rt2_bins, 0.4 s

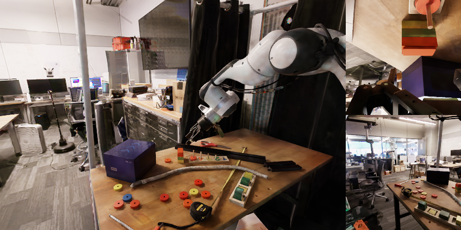R 713 -163 117, 49 48 -73, -69 72 0, 78. Camera 132 481 487, 71 -66 -25, -69 -72 -3

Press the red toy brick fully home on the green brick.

0 137 137 122 90 167 126 194
